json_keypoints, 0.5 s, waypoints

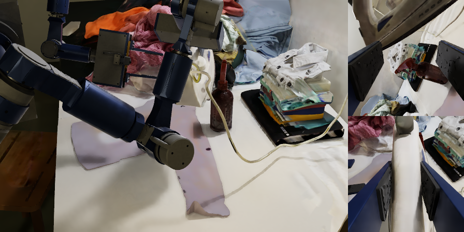R 525 -70 338, 47 59 -65, 75 -66 -5, 26. L 459 33 262, 85 -52 -14, -33 -31 -89, 58. Camera -62 -1105 842, 39 77 -51, 89 -45 0
{"right": {"points": [468.2, -141.2, 416.7, 507.9, -55.0, 339.7, 542.5, -85.5, 337.2]}, "left": {"points": [357.6, 95.3, 278.9, 445.9, 21.1, 227.6, 472.1, 45.5, 297.3]}}

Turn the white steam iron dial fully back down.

{"right": {"points": [468.0, -141.3, 416.9, 512.4, -59.2, 339.7, 538.1, -82.0, 337.8]}, "left": {"points": [359.0, 12.3, 283.7, 452.5, -72.3, 280.9, 479.7, -7.5, 314.4]}}
